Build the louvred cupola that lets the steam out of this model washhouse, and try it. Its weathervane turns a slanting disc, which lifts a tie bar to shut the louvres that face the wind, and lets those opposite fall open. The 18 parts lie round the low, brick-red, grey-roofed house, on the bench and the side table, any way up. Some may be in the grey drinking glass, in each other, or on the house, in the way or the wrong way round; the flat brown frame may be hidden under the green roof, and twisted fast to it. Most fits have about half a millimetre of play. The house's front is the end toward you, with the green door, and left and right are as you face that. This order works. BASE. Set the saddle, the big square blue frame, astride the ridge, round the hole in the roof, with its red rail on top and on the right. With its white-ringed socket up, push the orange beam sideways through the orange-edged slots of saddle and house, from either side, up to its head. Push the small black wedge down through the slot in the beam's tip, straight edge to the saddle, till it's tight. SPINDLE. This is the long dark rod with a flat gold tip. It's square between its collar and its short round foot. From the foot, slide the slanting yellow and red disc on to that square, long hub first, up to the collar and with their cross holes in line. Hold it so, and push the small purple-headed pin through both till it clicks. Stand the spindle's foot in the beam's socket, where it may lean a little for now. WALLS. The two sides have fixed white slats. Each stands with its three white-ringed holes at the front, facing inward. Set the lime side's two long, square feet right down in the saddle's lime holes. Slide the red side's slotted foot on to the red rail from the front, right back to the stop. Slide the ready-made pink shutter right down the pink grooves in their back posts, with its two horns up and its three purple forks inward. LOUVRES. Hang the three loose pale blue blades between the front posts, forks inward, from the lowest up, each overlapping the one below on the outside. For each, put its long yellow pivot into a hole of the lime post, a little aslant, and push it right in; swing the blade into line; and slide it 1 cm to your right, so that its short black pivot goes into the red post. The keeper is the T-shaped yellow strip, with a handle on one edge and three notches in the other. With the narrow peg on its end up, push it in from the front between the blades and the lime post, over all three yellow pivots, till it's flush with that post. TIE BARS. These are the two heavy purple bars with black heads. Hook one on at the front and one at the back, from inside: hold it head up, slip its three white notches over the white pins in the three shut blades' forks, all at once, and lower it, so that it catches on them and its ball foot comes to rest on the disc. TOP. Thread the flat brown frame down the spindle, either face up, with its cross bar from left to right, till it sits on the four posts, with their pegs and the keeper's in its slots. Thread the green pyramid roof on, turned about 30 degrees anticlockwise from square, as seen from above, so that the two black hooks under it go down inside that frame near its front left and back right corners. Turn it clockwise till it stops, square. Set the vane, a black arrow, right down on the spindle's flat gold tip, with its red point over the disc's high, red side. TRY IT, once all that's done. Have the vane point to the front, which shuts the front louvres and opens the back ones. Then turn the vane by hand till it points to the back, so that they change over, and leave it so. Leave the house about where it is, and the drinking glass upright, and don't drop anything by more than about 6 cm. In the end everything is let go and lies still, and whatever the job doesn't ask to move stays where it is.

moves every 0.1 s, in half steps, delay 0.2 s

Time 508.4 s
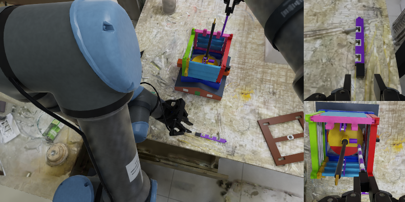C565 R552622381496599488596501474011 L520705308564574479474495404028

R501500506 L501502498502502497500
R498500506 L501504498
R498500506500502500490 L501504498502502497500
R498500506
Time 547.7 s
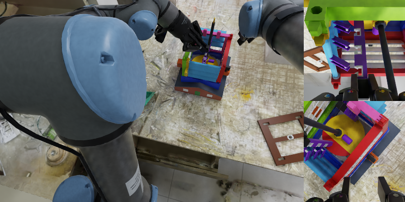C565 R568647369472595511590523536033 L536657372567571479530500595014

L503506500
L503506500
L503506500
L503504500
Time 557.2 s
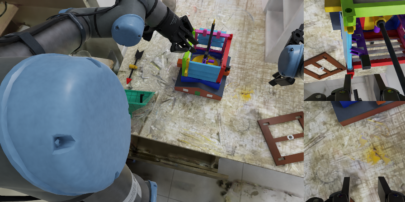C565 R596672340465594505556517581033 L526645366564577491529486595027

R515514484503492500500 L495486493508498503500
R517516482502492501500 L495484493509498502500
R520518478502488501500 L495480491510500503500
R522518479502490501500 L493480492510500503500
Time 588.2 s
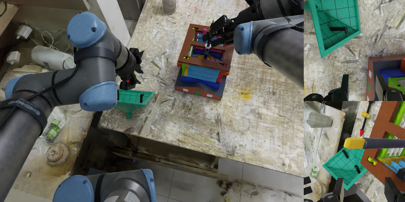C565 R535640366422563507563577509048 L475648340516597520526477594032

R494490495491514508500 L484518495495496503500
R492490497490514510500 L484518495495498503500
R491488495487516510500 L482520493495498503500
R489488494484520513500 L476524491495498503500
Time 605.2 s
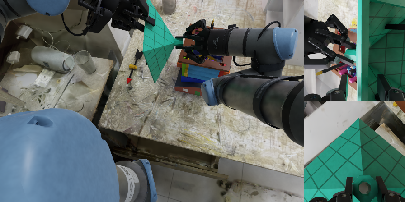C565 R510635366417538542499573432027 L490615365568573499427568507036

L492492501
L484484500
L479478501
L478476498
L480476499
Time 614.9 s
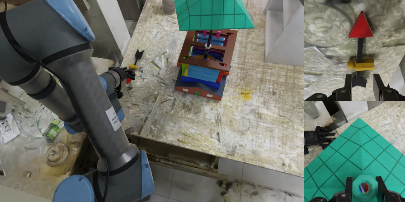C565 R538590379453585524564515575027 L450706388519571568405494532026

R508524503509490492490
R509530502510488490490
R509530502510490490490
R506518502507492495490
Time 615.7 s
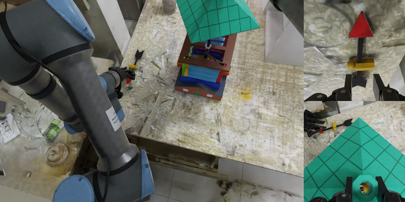C565 R540600380458586527556502583027 L450706388519571568405494532026

R501530498
R500526500
R500524500
R500528500
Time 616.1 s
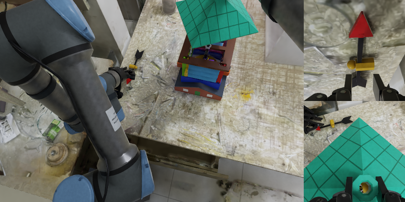C565 R540604380458586527556501583027 L450706388519571568405494532026

R500526500
R500524500
R500522500
R500526500
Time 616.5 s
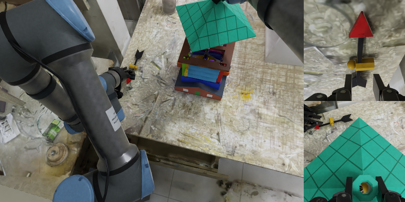C565 R540608380458586528556501583027 L450706388519571568405494532026

R500516500
R501514498
R501516498
R500520500
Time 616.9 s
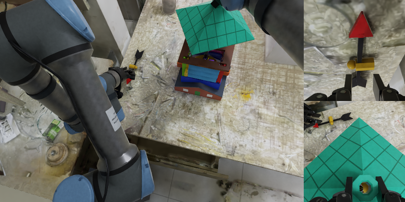C565 R540612380458586527556501583027 L450706388519571568405494532026

R500518500
R500512500
R500512500
R500512500
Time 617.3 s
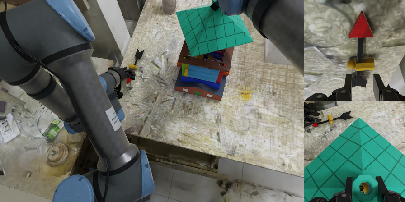C565 R540615380458586527556501583027 L450706388519571568405494532026

R500514500
R501512498
R501510498
R501508498
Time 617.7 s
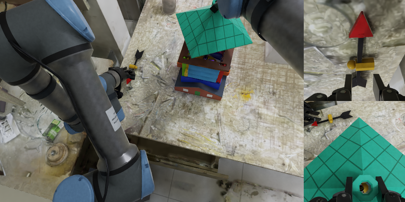C565 R540616380458586528556501583027 L450706388519571568405494532026

R500508500
R500508500
R500508500
R500506500
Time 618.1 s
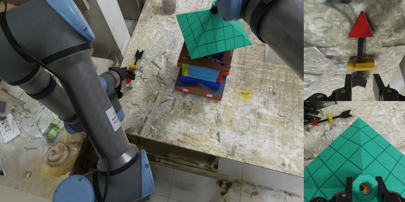C565 R540618380458586528556501583027 L450706388519571568405494532026

R500506500
R500506500
R500508500
R501508498
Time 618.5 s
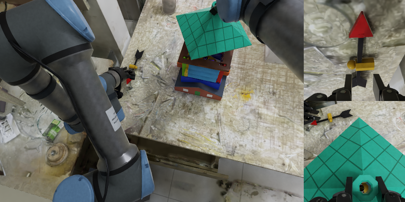C565 R540618380458586528556501583027 L450706388519571568405494532026

R501508498
R501506498
R500506500
R500508500
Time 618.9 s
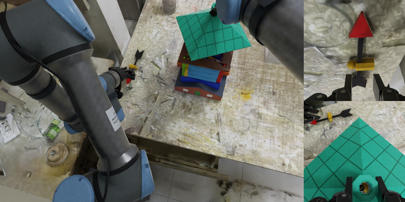C565 R540620380458586527556501583027 L450706388519571568405494532026

R500506500
hold
hold
hold
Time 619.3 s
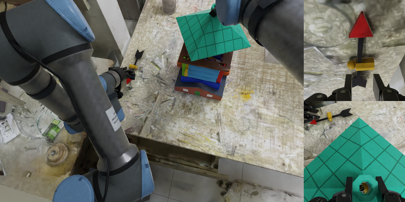C565 R540620380458586527556501583027 L450706388519571568405494532026

hold
R500510500
R498516499
R498520499
R498518499
R500520500
R500522500
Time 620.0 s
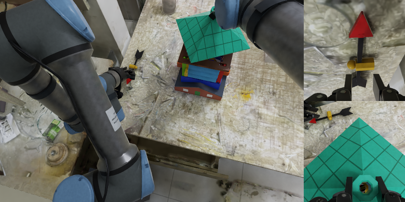C565 R540623380458586527556501583027 L450706388519571568405494532026

R500522500
R500522500
R500522500
R500522500
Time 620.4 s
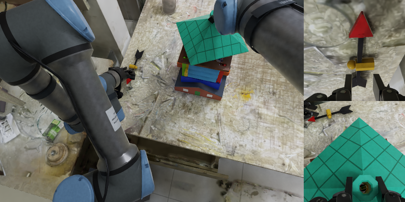C565 R540627380458586527556501583027 L450706388519571568405494532026

R500520500
R500520500
R500518500
R500516500
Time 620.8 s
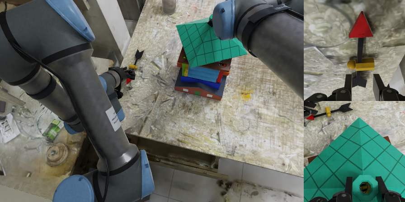C565 R540631380458586527556501583027 L450706388519571568405494532026

R500514500
R500514500
R500514500
R500512500
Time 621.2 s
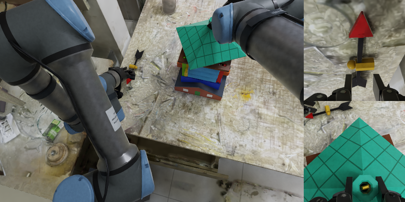C565 R540634379458586527556501583027 L450706388519571568405494532026

R500510500
R500508500
R500508500
R500508500
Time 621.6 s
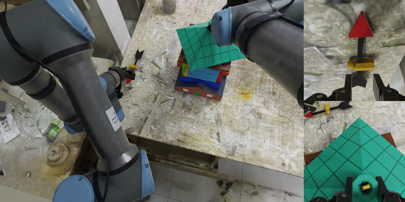C565 R540636379458586527556501583027 L450706388519571568405494532026

R500508500
R500506500
R500506500
R500506500
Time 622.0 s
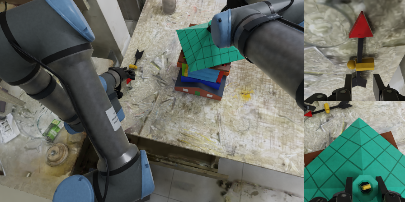C565 R540637379458586527556501583027 L450706388519571568405494532026

R500506500
R500506500
R500506500
R500506500
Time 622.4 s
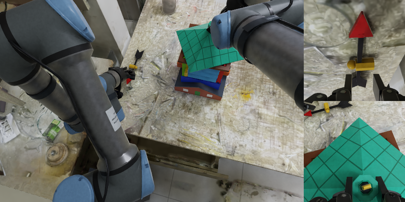C565 R540638379458586527556501583027 L450706388519571568405494532026

hold
hold
R500502500
R500504500
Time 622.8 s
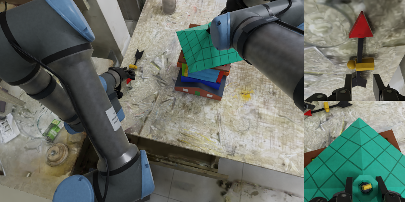C565 R540639379458586527556501583027 L450706388519571568405494532026

R500504500
R500504500
hold
hold
hold
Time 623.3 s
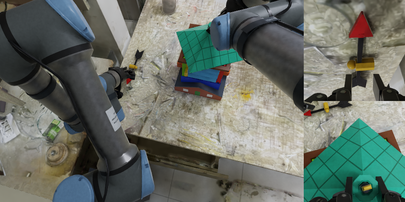C565 R540639380458586528556500583027 L450706388519571568405494532026

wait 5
R500502500500512500490
R500500500500524500490
R501500498500534500490
R501500498500536500490
R503500500500538500490
R503500500500538500490
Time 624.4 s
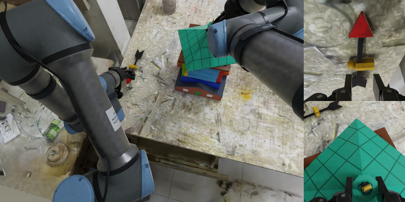C565 R540639380463586535570500572027 L450706388519571568405494532026

R500500500500500500490
R500500500500500500490
hold
R503500500500510500490
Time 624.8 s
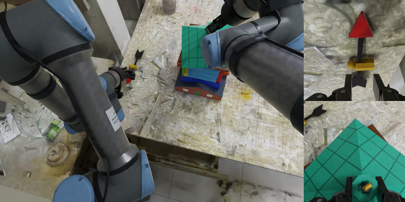C565 R540639380466586538575500566027 L450706388519571568405494532026

hold
hold
R501498498500502500490
R501496498500504500490
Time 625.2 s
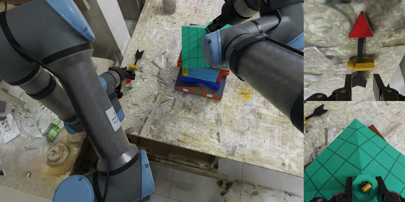C565 R540639380468586539578500563027 L450706388519571568405494532026

R500500500500500500490
R500500500500500500490
hold
hold
